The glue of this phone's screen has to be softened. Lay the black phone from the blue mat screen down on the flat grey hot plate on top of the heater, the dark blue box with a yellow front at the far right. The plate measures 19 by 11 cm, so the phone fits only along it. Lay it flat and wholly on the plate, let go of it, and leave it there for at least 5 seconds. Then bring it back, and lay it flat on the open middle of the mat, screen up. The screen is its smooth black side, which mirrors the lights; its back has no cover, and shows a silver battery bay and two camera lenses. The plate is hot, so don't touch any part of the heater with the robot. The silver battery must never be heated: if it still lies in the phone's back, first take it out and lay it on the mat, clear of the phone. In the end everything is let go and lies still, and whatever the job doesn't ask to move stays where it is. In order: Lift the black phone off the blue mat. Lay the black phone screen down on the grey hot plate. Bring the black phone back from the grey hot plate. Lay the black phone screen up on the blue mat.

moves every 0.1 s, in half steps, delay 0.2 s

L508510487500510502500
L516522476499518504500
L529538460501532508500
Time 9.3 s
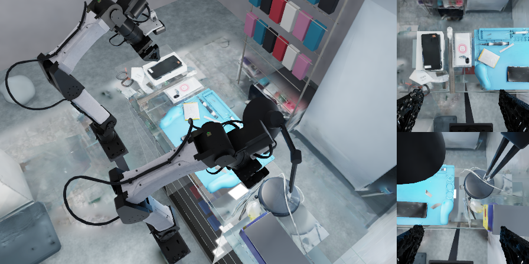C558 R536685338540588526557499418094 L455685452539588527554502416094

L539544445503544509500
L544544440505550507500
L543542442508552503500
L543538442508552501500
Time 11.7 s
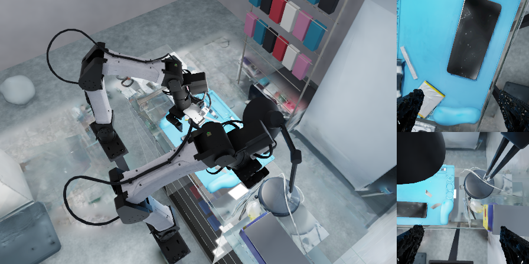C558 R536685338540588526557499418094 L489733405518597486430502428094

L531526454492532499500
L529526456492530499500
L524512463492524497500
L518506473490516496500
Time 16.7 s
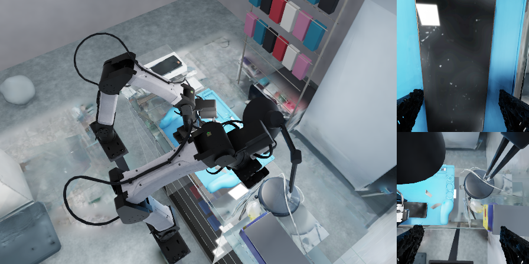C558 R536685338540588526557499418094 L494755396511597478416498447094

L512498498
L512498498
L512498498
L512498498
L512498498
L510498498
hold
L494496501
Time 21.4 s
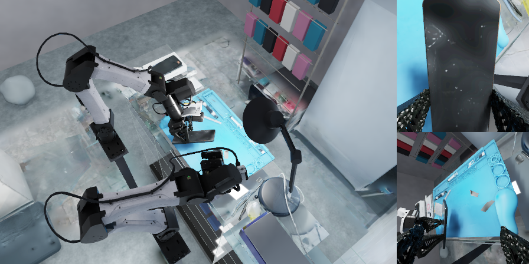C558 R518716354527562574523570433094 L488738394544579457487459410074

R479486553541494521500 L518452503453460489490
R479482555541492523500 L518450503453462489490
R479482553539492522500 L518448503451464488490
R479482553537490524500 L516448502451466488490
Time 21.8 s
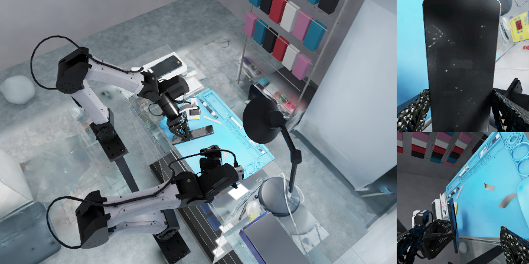C558 R514719361520552583513583446094 L487736394553571453506441419074

R481484554534488526500 L514448502451468488490
R481484554534486528500 L514446502449470488490
R479484553532484529500 L514444502449470490490
R478484551530482529500 L514444504449472490490
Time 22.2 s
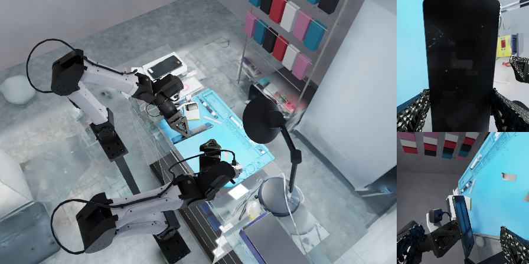C558 R511720369511541591503591459094 L486734393560561448521426437074

R478482549528480529500 L512442504449476490490
R478478549528480527500 L510442504447478490490
R476480549526478528500 L510440504447480492490
R472482548524476528500 L508438503447482492490
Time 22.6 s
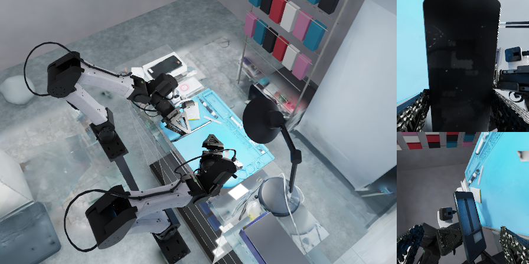C558 R508723376498532595487594468094 L486731393566550444533414461074

R473480546522476528500 L506436503447484492490
R473482544520474527500 L503436505448488494490
R473482540518476525500 L501438504450490494490
R477480529515480519500 L503442505463494490490
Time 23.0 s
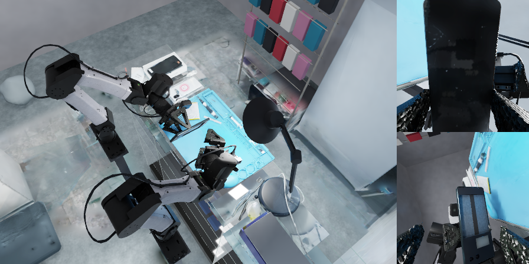C558 R505724384485523596473593473094 L485728393570539440541409490074

R480478523512482514500 L502448502469496491490
R480478521510482512500 L502452502473498490490
R482486522508482511500 L499456504475498490490
R484484522508482511500 L499460506477498490490
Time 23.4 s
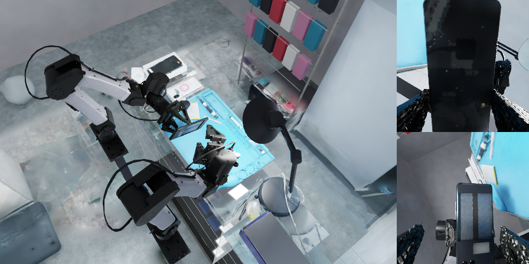C558 R502724388475517595464590475094 L485724393572529437545411510074

R491478519509486505500 L499466506485498490490
R491474521510486504500 L499466506485500492490
R491476521510486504500 L499470506485500494490
R491480521507486505500 L499472506487500494490
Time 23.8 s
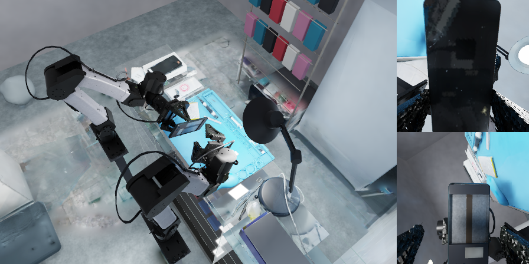C558 R500726390469514594458587473094 L485721392572523435546414521074

R494482515508490503500 L499478506491500491490
R496478512508492499500 L499482506496498489490
R497478508507492497500 L501486506500498490490
R497482508507494495500 L501488506502498490490
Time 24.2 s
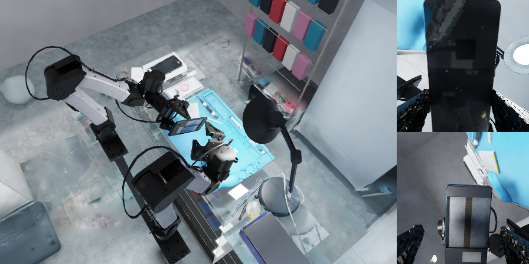C558 R499725392466512593455585473094 L484719392572519433548416527074

R497484508505494497500 L503486507502498488490
R497486508505494497500 L501488506502498490490
R499488506505494497500 L501490504501500492490
R499494504 L502494502503500494490
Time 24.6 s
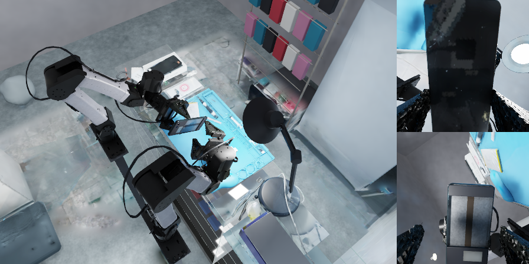C558 R499724393465511593456586474094 L484718393573518434546416528074

hold
hold
hold
hold
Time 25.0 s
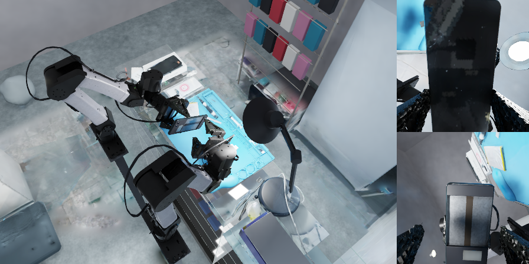C558 R499723393463509592457587474094 L484717393573516434544415528074

R493504509498502500500
R483508516496502499500
R482510522494504501500
R491510521494508501500
R502510514494512501500
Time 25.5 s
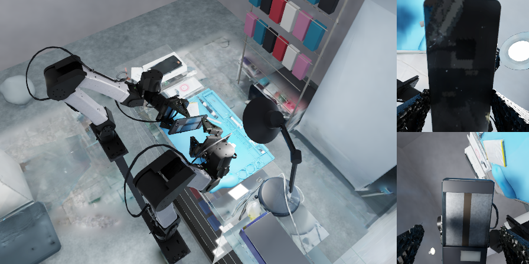C558 R496723395460509591459587473094 L485717393573516434544414528074

R504510513494512501500
R504510513493512503500
R502510510493510503500
R502510510493510503500
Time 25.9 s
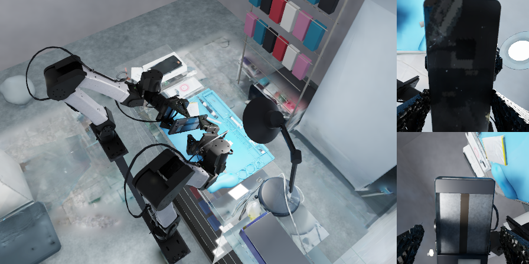C558 R494724397460511591459587472094 L485717393573516434543414527074

R505510509494510501500
R503510509494510501500
R505510509494510501500
R505510507493508503500
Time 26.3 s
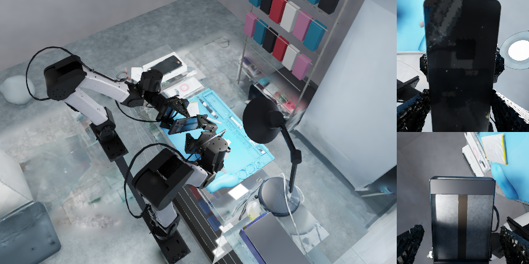C558 R492724399461512591458586471094 L484717393573516434543414527074

R507510505493508503500
R508510503493508503500
R508510503493508503500
R510508502493508503500
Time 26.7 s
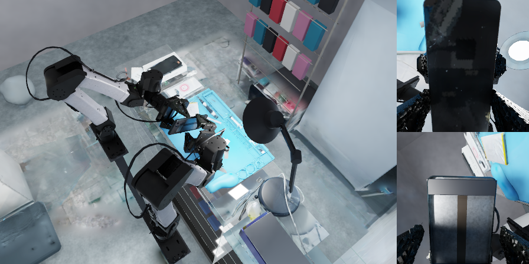C558 R491724399461512591459586471094 L484717393573516434543414527074

R510508502493508503500
R510506502496508501500
R508504501498506502500
R506500501
